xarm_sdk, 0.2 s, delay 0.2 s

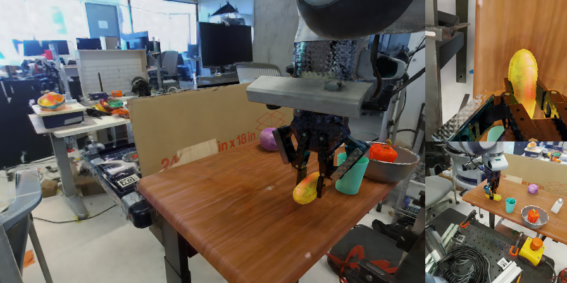R 464 101 45, 0 -2 -100, 99 15 -1, 29. Camera 275 431 253, 76 -55 -35, -59 -81 -1
arm.set_servo_cartesian([464.0, 100.9, 45.4, -179.7, 1.0, 98.9])
arm.set_gripper_position(282)

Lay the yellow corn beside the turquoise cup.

arm.set_servo_cartesian([454.7, 99.9, 29.2, -180.0, 0.2, 90.6])
arm.set_gripper_position(0)
